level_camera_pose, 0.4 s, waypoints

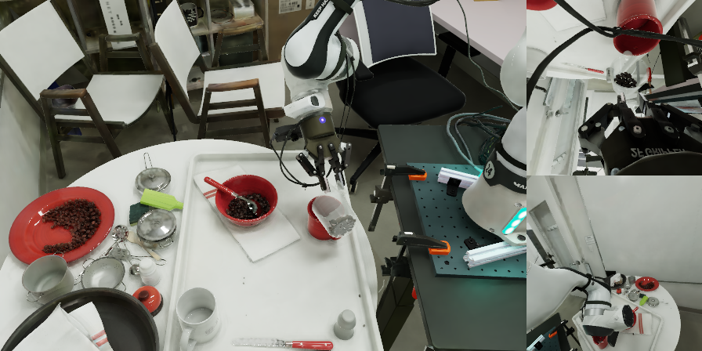R 157 677 629, 24 58 -78, 95 3 32, 27. Camera 875, 0 71 70, 100 0 0
R539669407524558422595503532027

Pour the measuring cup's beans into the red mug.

R540670411529550419594500534000
